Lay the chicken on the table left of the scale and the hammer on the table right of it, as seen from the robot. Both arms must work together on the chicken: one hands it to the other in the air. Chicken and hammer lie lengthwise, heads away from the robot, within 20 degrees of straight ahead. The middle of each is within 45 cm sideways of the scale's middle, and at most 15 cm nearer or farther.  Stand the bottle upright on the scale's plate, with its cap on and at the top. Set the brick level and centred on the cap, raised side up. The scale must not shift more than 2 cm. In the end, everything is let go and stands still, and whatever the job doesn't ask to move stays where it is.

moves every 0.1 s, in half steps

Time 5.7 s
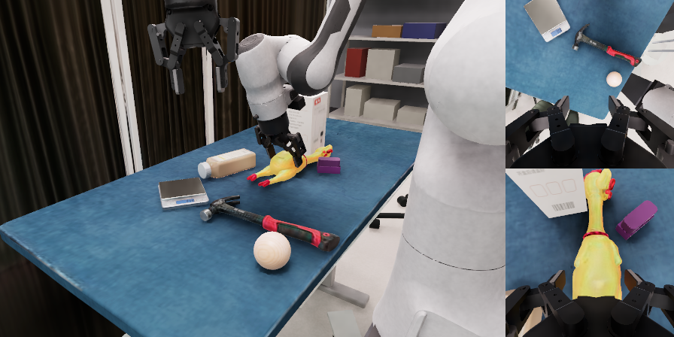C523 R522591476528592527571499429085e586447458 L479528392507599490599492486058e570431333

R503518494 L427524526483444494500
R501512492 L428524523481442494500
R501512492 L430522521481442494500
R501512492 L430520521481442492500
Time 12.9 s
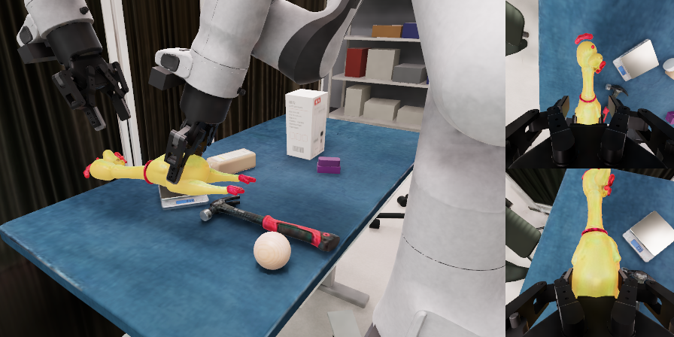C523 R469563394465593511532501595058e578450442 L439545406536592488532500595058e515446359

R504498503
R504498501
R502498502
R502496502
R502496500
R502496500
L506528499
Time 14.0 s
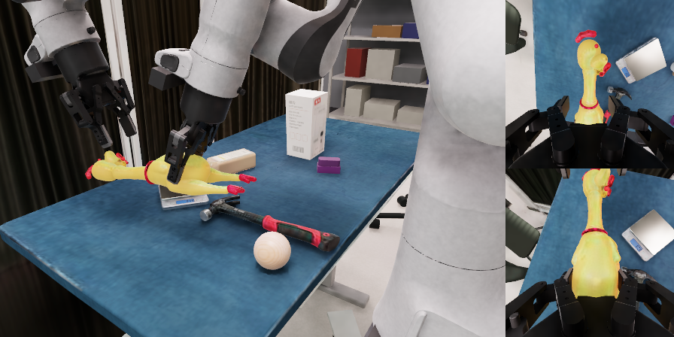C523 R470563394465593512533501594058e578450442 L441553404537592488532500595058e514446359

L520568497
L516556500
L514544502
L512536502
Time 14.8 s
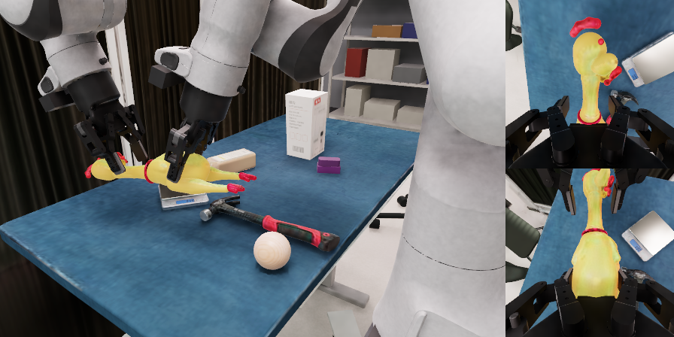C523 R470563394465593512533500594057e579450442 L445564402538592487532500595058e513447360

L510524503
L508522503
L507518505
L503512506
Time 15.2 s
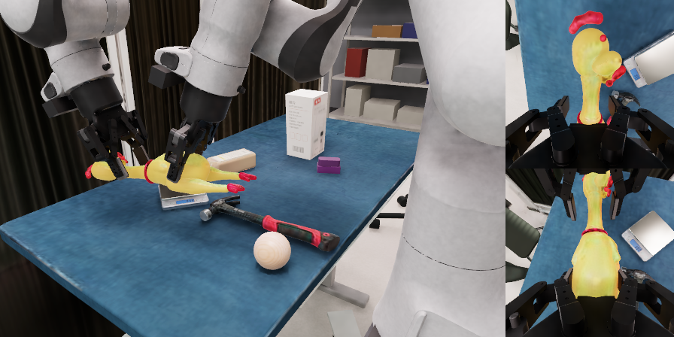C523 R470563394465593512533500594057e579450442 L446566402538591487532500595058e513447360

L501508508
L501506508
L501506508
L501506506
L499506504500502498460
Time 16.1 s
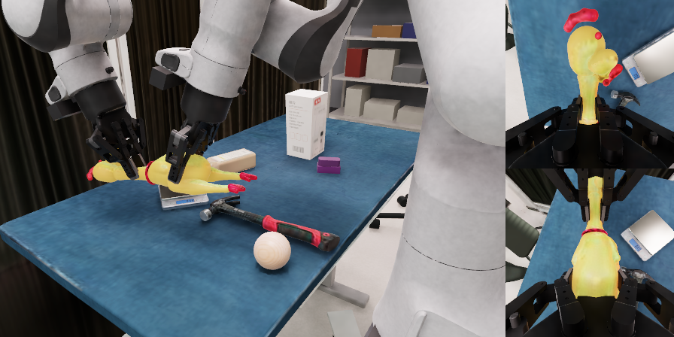C523 R470563394465593512533500594057e579450442 L447567403539591487533500594016e513448360

L492498501500500500483
L492498499500500500485
L492498499500500500485
L494498499500500500485
L494498499
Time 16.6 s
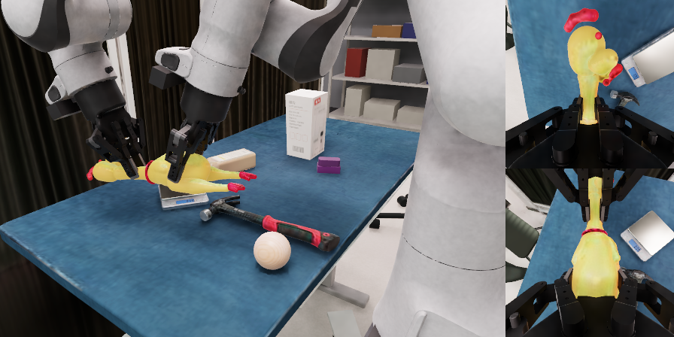C523 R470563395465593512533500594057e579450442 L447567403539591487533499594015e512448360

L494498499
L494500499
L496500499
R502502498 L496500499
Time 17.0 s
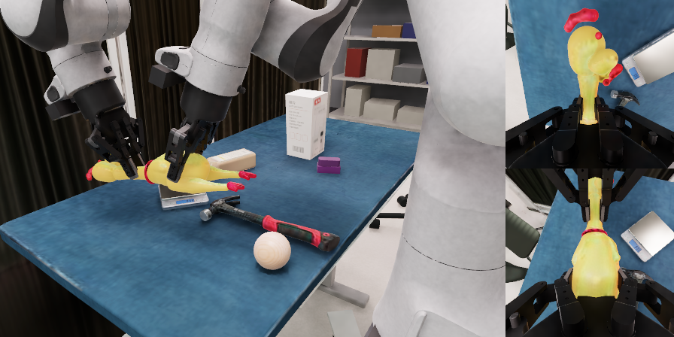C523 R470563394465593512533500594057e579450442 L447567403539591487533500594015e512448360

R502504498 L496500501
R502504500 L496500501
R504504499500500500460
R504504498500500500460
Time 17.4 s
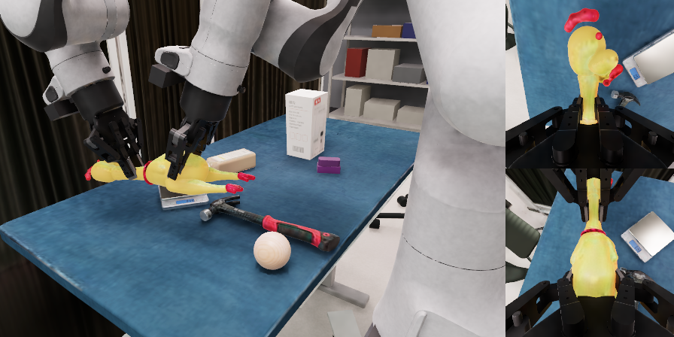C523 R470563395465593512533500594052e579450442 L447567403539591487533499594015e512448360

R504504498500500500460
R504504498500500500460
R504504498
R504504498
R504504498
R504504498
R504504498
R504504498
R502504498500500500534
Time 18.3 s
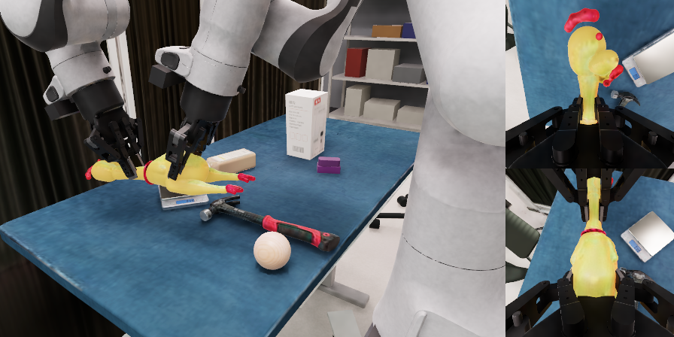C523 R470563395465593512533500594052e579450442 L447567403539591487533499594015e512448361

R502504498500500500534
R502502498500500500534
R502502498500500500528
R492496503500502502515 L511498493
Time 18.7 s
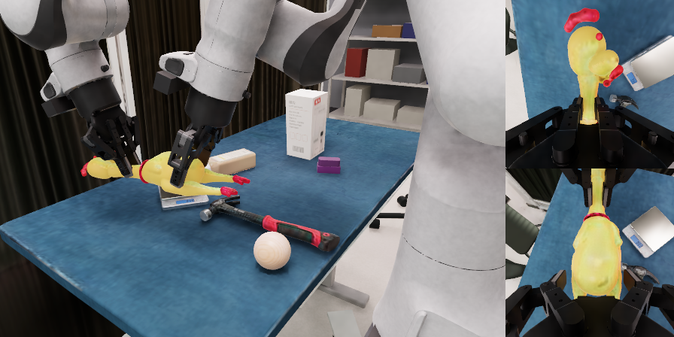C523 R472565393466593512532499595084e579450441 L444567404537592488533499594015e512448361

R483488510 L517502490495500495490
R479486513 L519502490495500495490
R481486510 L517502492495500495490
R483488508 L511500493
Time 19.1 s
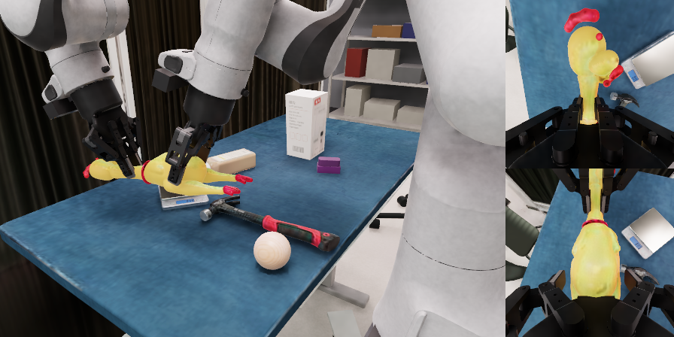C523 R471564394465593512533500594085e579450441 L446567403539591487533499594015e512448361

R489494505 L507500495
R494500503 L504500498
hold
R502504500
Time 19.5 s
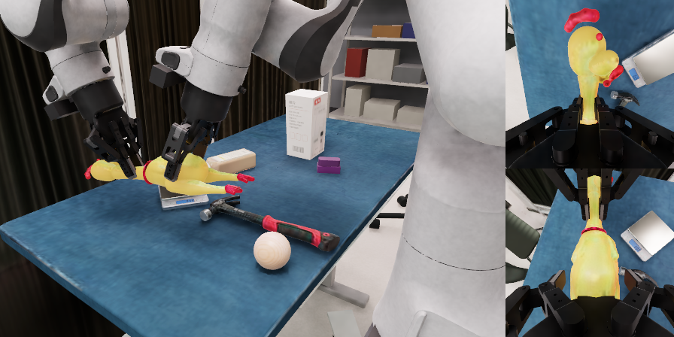C523 R470563394465593512533500594085e579450442 L446567403539591487533499594015e512448361

R511478495
R521454493
R534428500499500496500
R552412510497502492500
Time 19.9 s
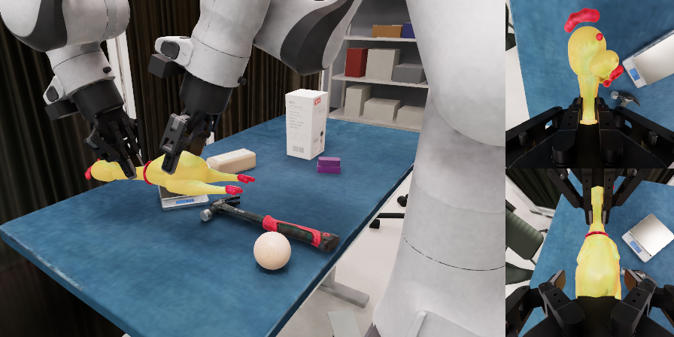C523 R470557393464592511534502594085e582448441 L446567403539591486533500594015e512448361

R565408522498504486500
R577422547498504484474
R583438562498506482474
R586452574498506482474
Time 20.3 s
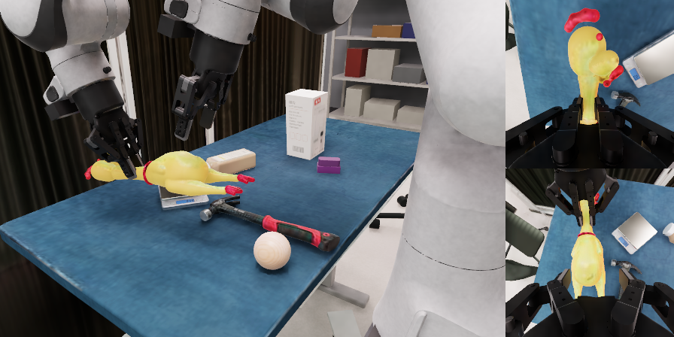C523 R476545398469594509538503593065e592440441 L446567403539591486533500594015e512448361

R572472561500504484489
R574488561498504484500 L489506505500504502490
R580502560496504482500 L475514509502506502490
R589508565493504481500 L462524515502510502490
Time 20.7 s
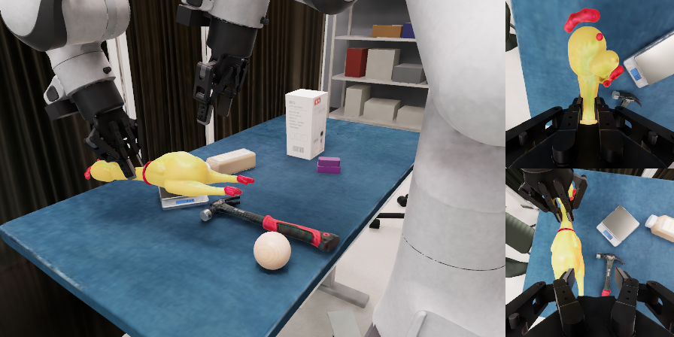C523 R484542408475596508542503591059e601436440 L446567403539591485534501594015e511449361

R573508551498502486500 L462524517502508502490
R571528533498502486500 L445536525504514501490
R572550509496504486500 L429548531504520501490
R576572494492504483500 L414556537506524501490
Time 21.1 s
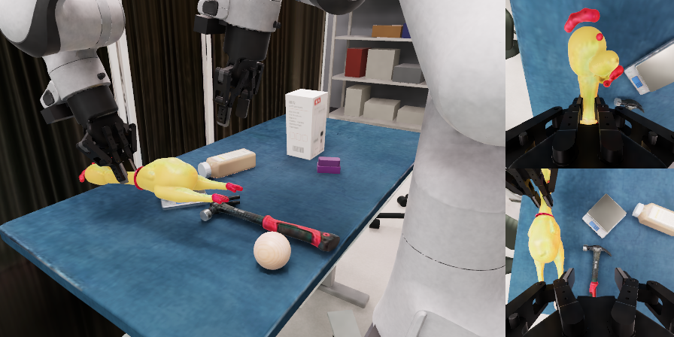C523 R492546414481598509545500589059e606434438 L441571405537591483539502592015e508453363

R561560492492502487500 L427550531506520501490
R552566483491504489500 L425558532506520501490
R545572472489506489500 L425562530504522501490
R544586464488510485500 L419566532504526501490
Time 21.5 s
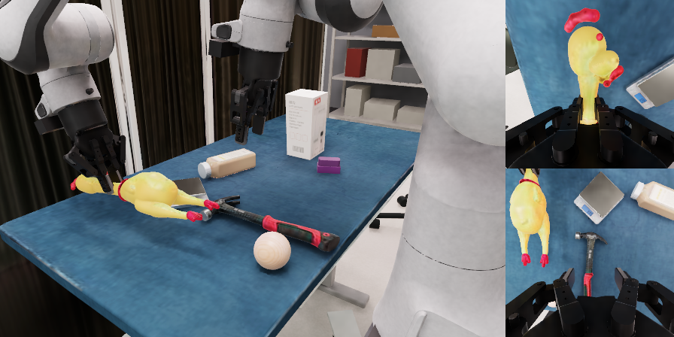C523 R499555414487599508547499588059e605434438 L432578408534592481546502589015e501461367

R534576463488508487500 L431556529504522501490
R527582458488506487500 L445556525504518499490
R521580461489506489500 L460552517504514499490
R522580465491506489500 L467548512504512499490
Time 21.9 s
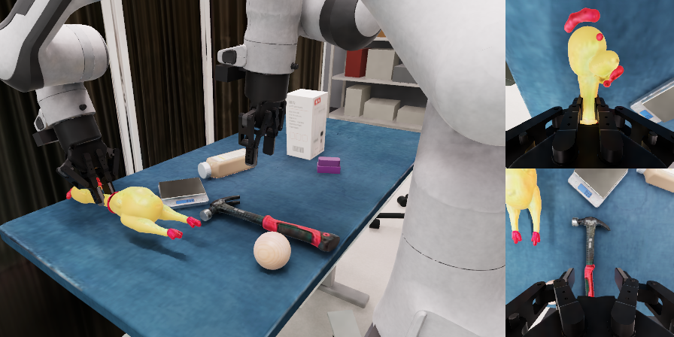C523 R504564410493600505550499586059e600436441 L426586411532592479552502586015e496469370

R520576467491506489500 L471542508504512499490
R517562472493504491500 L473532508504510499490
R511552476493502493500 L476526505504510501490
R506544481493502495500 L478520505504508501490
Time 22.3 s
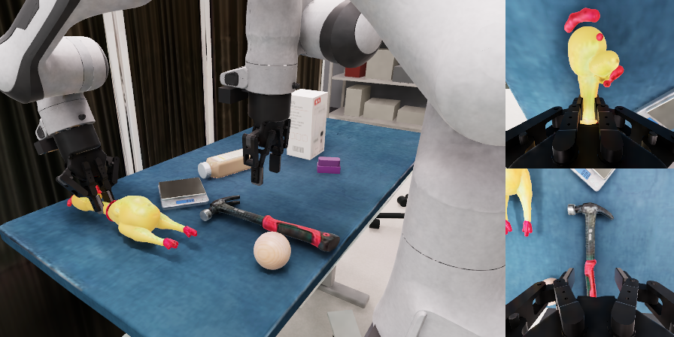C523 R507572408497600503552499585059e595439444 L425591411532592478553501584015e495473371

R504538483496502497500 L480518505504508501490
R502536484 L482516504504506501490
R502534482496502497500 L482516504504506501490
R502534482496502497500 L482516504504506499490
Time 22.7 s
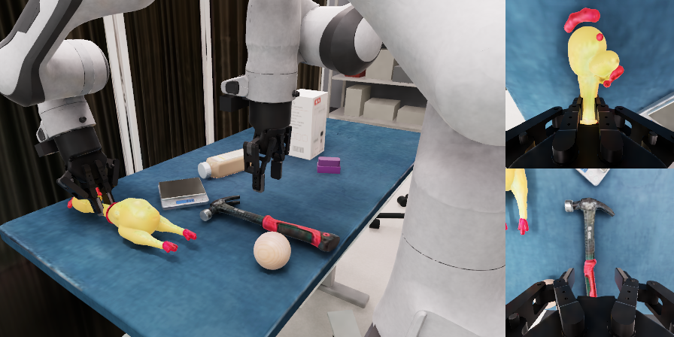C523 R507575408498600502553499585059e593440445 L425592411532592478554501584015e494474371

R502534482496502497500 L482516504504506499490
R500530484 L482516504504506499490
R498524484 L482512502504506499490
R496518484 L482510502504506501490
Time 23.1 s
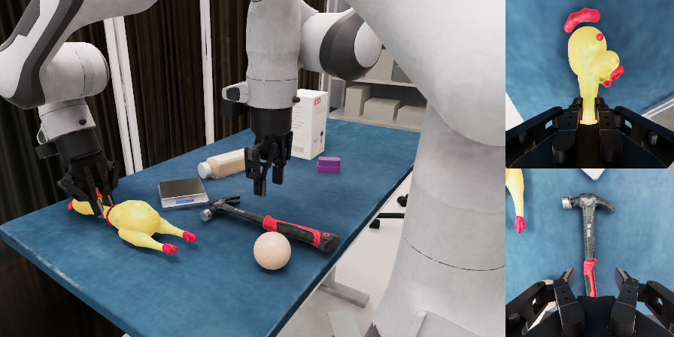C523 R508577407499600502554499584059e591441445 L425593411532592478554501584015e494474372

R494514485 L482508502504506501490
R494512485 L484508502504506501490
R494512487 L486508502
R495510491 L490506501
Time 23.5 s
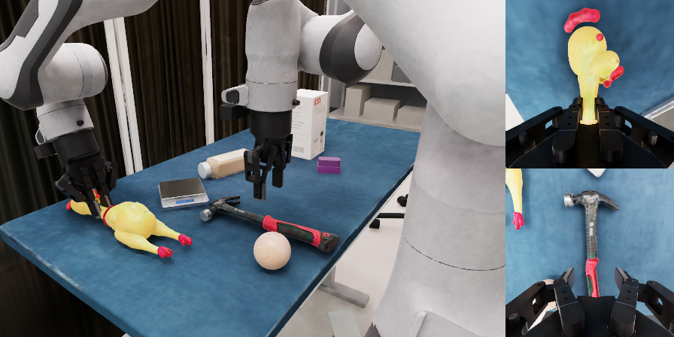C523 R508578406500600501554500584059e590442445 L423593411531593479556500583015e494475372

R495506495 L494504503
L498502502
hold
L502498504
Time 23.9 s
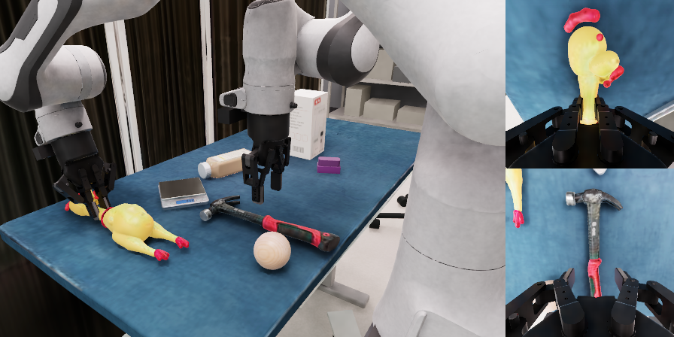C523 R507579405500600500554500584059e588443446 L423594412531593478556500583015e493476372

R502496502 L502498502
R502496502
R502496502
R502498502
R502498502
R502498502 L504498501
R504498501 L504498501
R504498501
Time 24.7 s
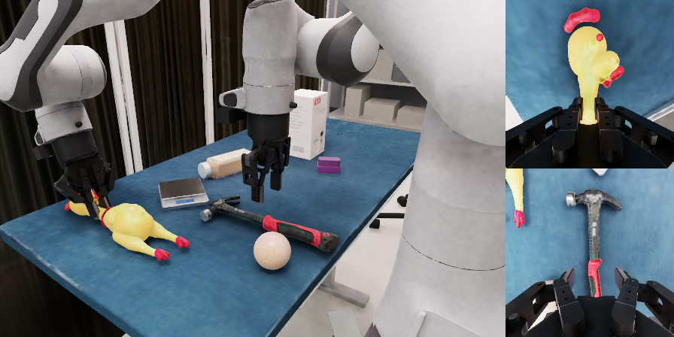C523 R507579405500600500554500584059e588443446 L423594412531593479556500583015e493476372

R504498501
R504498501
R504498501
R500524500
R496552501
R498576498
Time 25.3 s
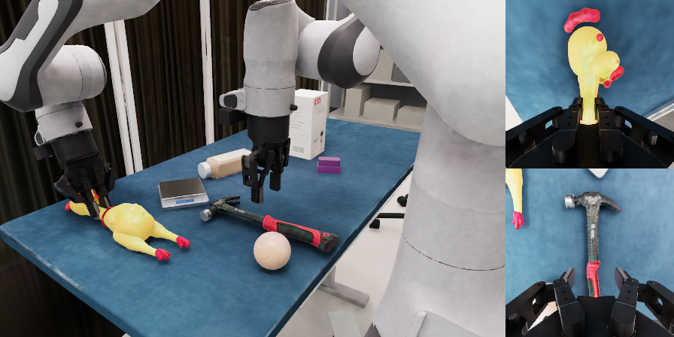C523 R507581406499600502554499584059e587444446 L423594412531593479556500583015e493476372

R501594494
R503592492494500497500
R501584492494500497500
R495556493494500497500
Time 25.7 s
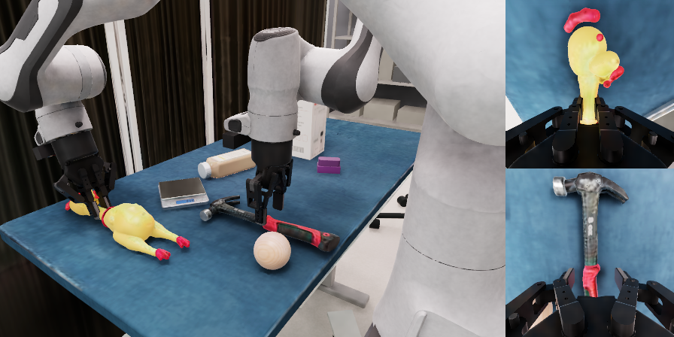C523 R509592406499600502553499585059e581448447 L423594412531593479556500583015e493476372

R489534493
R485516494
R483510494
R485508496 L502498500500500500539
